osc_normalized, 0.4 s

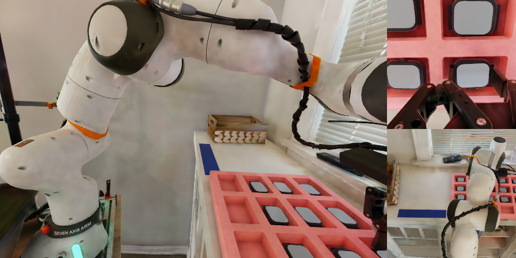R 552 -437 36, 0 0 -100, 38 92 0, 54. Camera 150 -474 286, 39 89 -26, 92 -38 7

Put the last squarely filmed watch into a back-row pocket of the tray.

[-0.002, 0.005, -0.002, 0.000, 0.000, 0.000, -0.22]
